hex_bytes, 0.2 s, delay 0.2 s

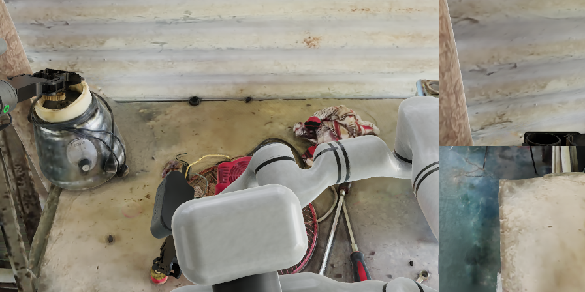R -107 763 388, -56 83 1, 3 1 100, 5. L -325 585 678, 16 50 85, 98 0 -19, 43. Camera 812, 0 75 66, 100 0 0

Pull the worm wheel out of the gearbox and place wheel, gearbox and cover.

800800800800800800FFF7E07FB80F800800800FFF
